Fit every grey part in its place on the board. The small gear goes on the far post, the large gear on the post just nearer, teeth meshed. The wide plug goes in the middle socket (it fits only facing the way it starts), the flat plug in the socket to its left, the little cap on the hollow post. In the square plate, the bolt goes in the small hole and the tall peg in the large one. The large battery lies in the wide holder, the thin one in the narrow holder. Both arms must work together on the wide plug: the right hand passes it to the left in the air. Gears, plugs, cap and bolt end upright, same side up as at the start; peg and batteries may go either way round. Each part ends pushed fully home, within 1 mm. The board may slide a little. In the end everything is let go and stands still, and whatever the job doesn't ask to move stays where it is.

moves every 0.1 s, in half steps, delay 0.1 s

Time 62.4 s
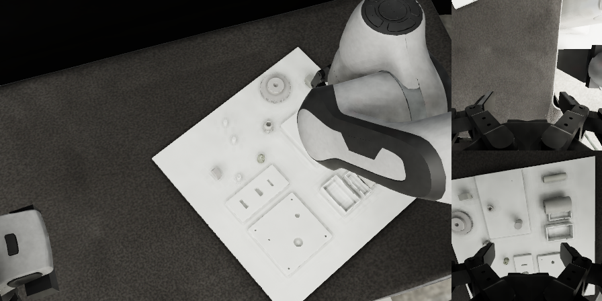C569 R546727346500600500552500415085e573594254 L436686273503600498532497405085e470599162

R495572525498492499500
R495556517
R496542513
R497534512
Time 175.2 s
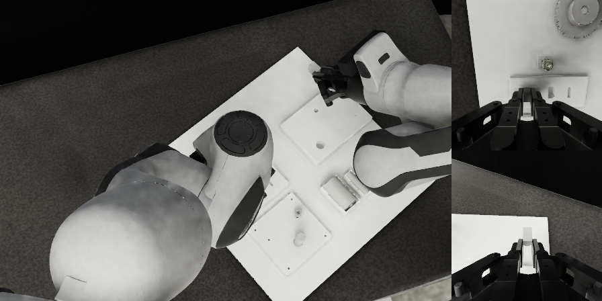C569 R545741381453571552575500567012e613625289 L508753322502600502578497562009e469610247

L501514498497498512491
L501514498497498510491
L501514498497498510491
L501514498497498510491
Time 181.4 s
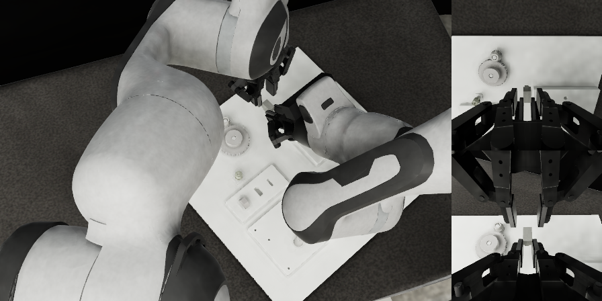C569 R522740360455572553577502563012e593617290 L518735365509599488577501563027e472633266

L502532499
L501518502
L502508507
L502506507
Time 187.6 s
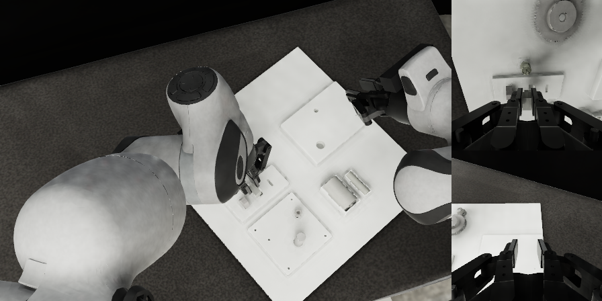C569 R559728366456573553577501563027e622612267 L511749328526596489576487564012e463612251

R501502504 L519506514
L521504513
L521504515
L521502515
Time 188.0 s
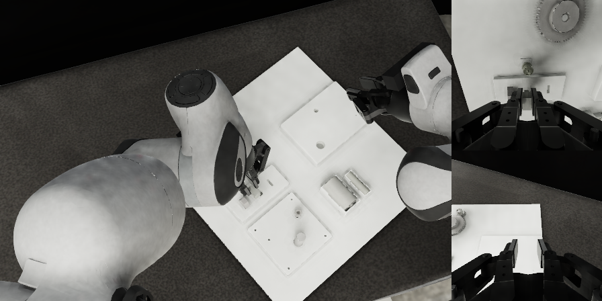C569 R559728366455572553577502564027e624614267 L510749328526596489576486564012e463612251

L521502515
L521502515
L519502514
L514504515
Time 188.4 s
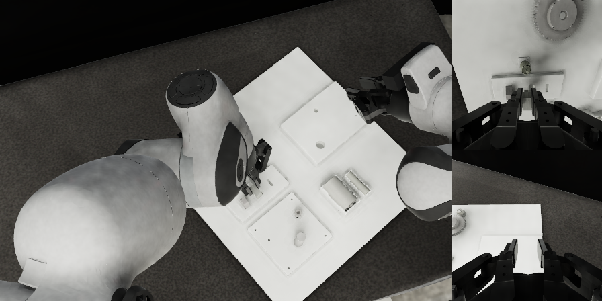C569 R559728366455572553577502564027e624614267 L512749328527596490576485563012e462613252

L511504514
L505502510
L503502505
hold
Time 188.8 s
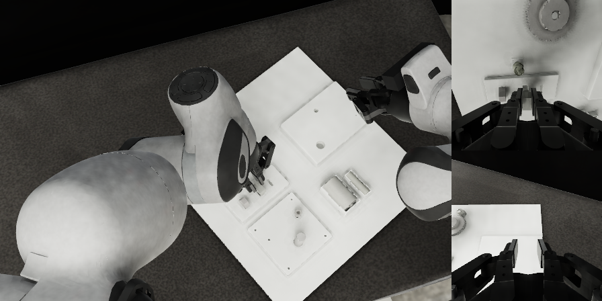C569 R559728366455572553577502564027e624614267 L513750330528595490576484563012e462614253

hold
L499498498
L499496498
L499496498
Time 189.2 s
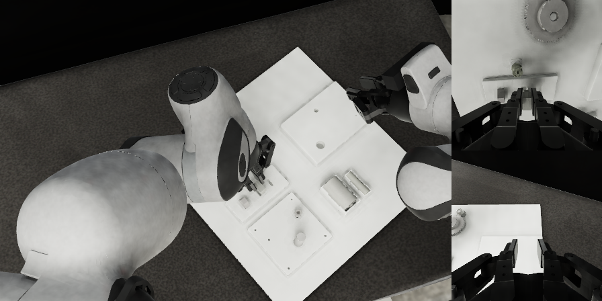C569 R559728366455572553577501564027e624614267 L513750330529595490576484563012e462614253

L499496498
L499498496
L499498496
L499498496
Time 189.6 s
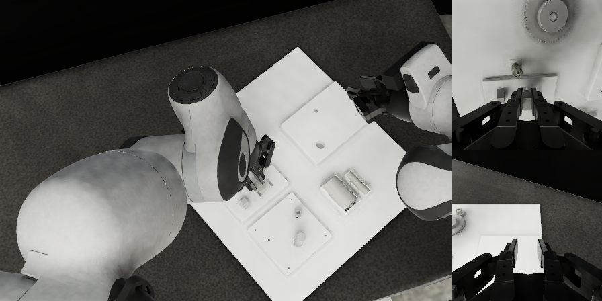C569 R559728366455572552577501564027e623613267 L513750330529595490576484563012e462614253

L499498496
L499498496
L499498498
L499496498
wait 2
L498506499
L499516498
L499522498
L499526498
L499526498
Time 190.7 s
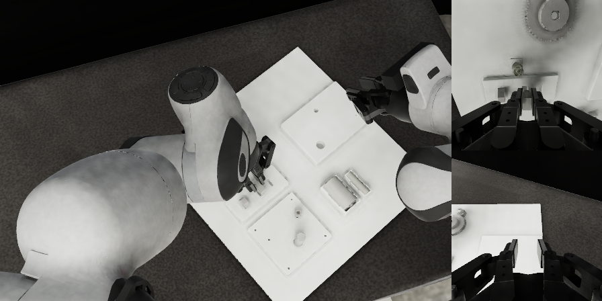C569 R559728366455572552577501564027e623613267 L513750329529595489576484563012e462614253

L496526499
L494524500
L489520501
L487520502
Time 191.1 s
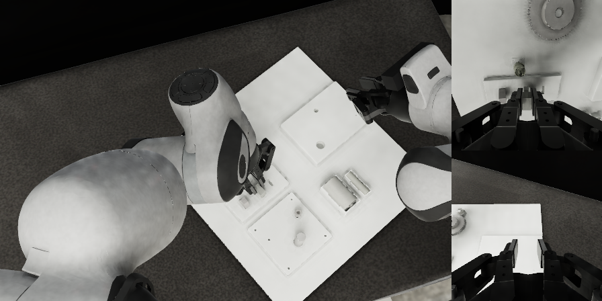C569 R559728366455572552577501564027e623613267 L513751329529595488576485563012e462615254

L482520503
L478522504
L475522505
L475522507501500502490
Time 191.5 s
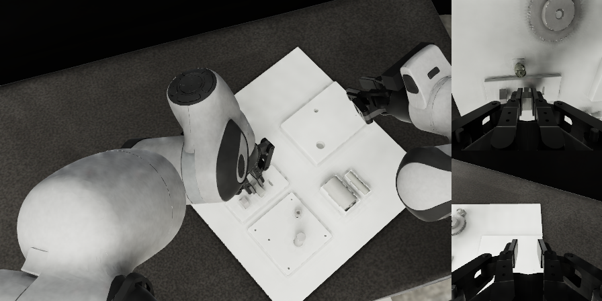C569 R559728366455572552577502564027e623613267 L513751329529595488576485563012e462615254

L474524509502500507490
L476524510502500513490
L479522508501500519490
L486522504501500525490
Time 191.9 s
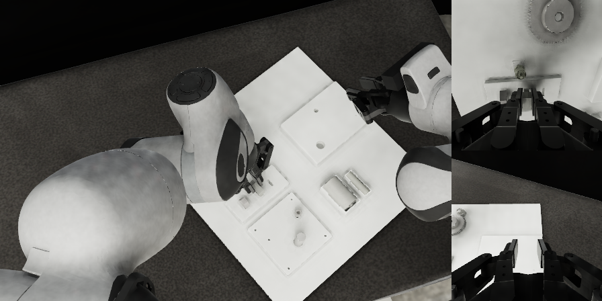C569 R559728366455572552577502564027e623613267 L512751330527596489576485563012e464615254

L491520502500500529490
L496518499499500531490
L501514498500498529490
L501514498498498527490
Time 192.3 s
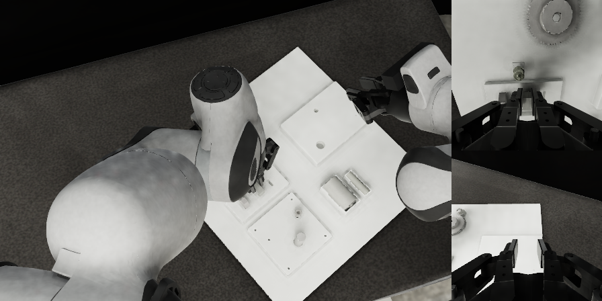C569 R559728366455572552577502564027e623613267 L513752330516598489578494562012e468615253

L502516499499498523490
L502516499499498516490
L501516498499498512490
L501516498500498508490
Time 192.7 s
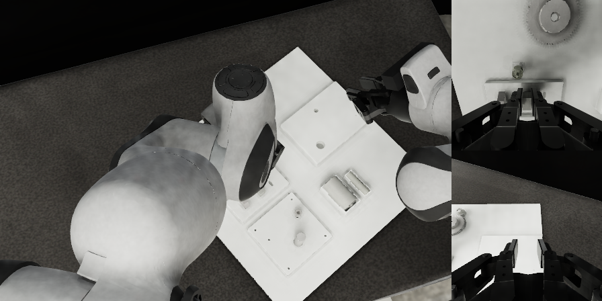C569 R559728366455572552577502564027e623613267 L513752330510599489578499563012e472615253

L501516498500500508490
L501516498500500508490
L501516498500500508490
L501516498
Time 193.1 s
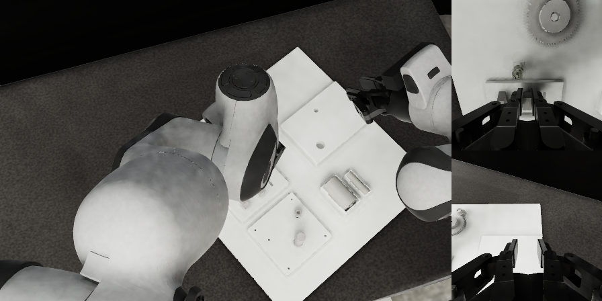C569 R559728366455572552577502564027e623613267 L513753330508599489578501563012e472615253

L501516498
L501514498
L499512498
L499512498
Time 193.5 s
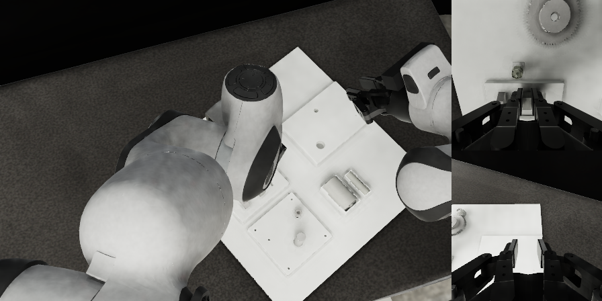C569 R559728366455572553577501564027e623613267 L513753330506599489578502563012e473616253

L499512498
L501506498500500500514
L501500498500500500513
L500500500500500500512
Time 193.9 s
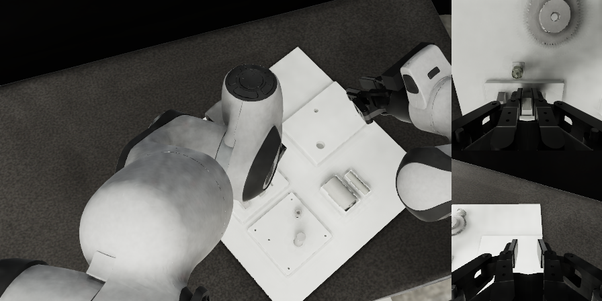C569 R559728366455572553577501564027e623613267 L514753329506599489578502563020e473616253

L499494504
L495474509
L492454512
L492436514
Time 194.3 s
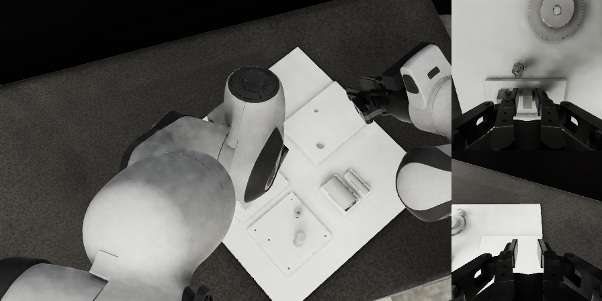C569 R559728366455572553577501564027e623613267 L514753329506599488578503562024e473615253

L492424512
L493404510
L492392506
L493392502
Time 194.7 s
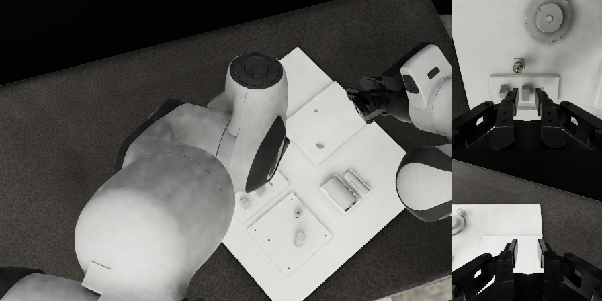C569 R559728366455572553577501564027e623613267 L514744330504599488578504562024e473612249

L496398499
L497414497
L499430496502498494500
L501452496502498494500
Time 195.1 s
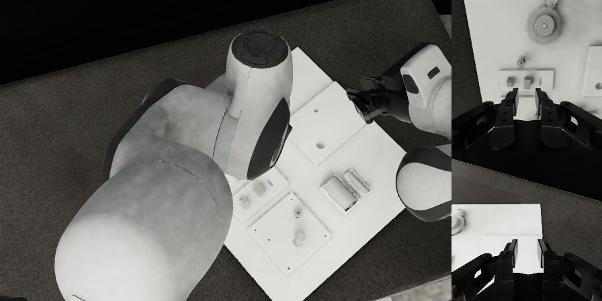C569 R559728366455572553577501564027e623613267 L513732331503599489579504562024e472608244

L501470496500498494500
L503480497500498492500
L503484497500498492500
L502484499500498492500
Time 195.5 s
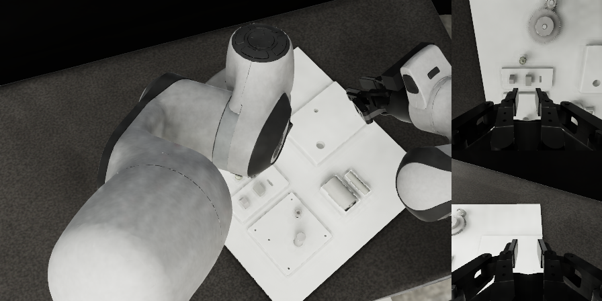C569 R559728366455572553577501564027e623613267 L513731331503599489578505562024e471607243

L502484499502498492500
L501484498502500494500
L498486499
L497492497
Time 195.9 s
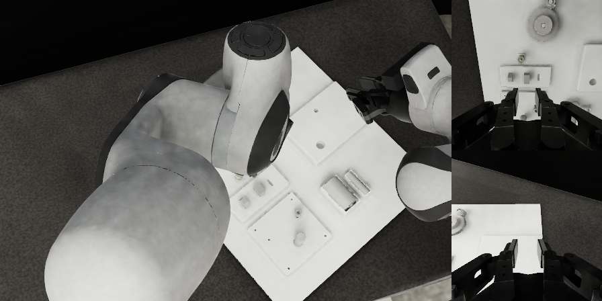C569 R559728366455572553577501564027e623613267 L513729331506599489578502563024e471606242

L497498495
L498502493
L500504494
hold
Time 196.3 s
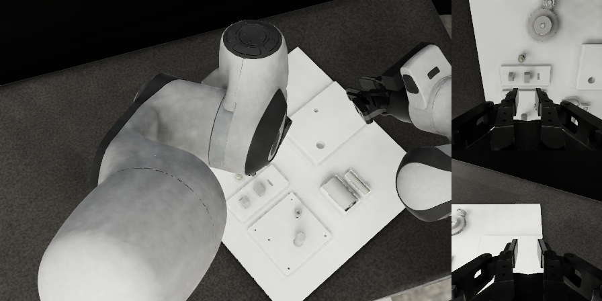C569 R559728366455572553577501564027e623613267 L513728330506599489578502562024e471606242

hold
L501500504
L501500504
L501500504
L501500504
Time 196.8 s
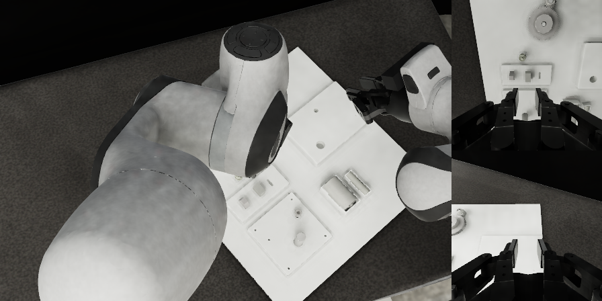C569 R559728366455572553577501564027e623613267 L513729330506599489578502562024e471606241

hold
hold
hold
hold
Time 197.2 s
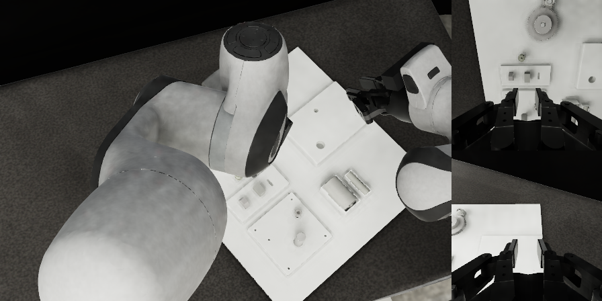C569 R559728366455572553577501564027e623613267 L513728330506599489578502562024e471606241

hold
hold
hold
hold
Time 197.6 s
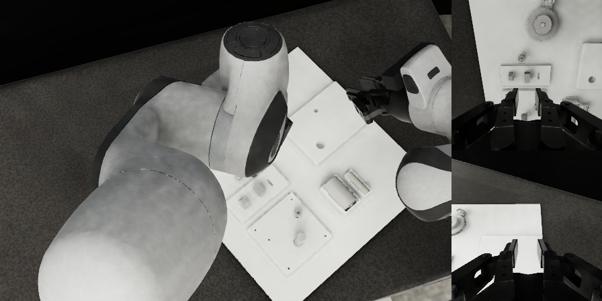C569 R559728366455572553577501564027e623613267 L513728330506599489578502562024e471606241

hold
hold
hold
hold
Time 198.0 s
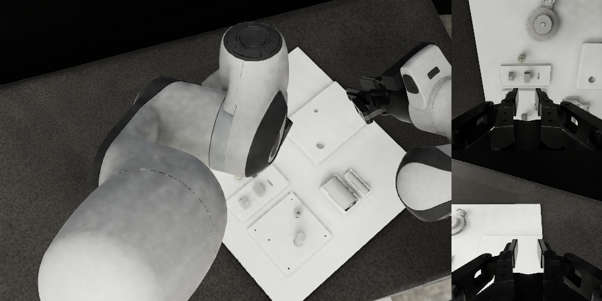C569 R559728366455572553577501564027e623613267 L513728330506599489578502562024e471606241

hold
hold
hold
hold
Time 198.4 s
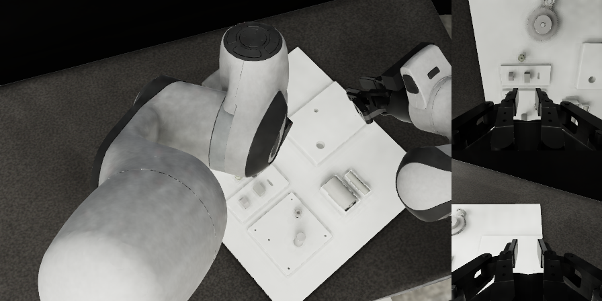C569 R559728366455572553577501564027e623613267 L513728330506599489578502562024e471606241

done
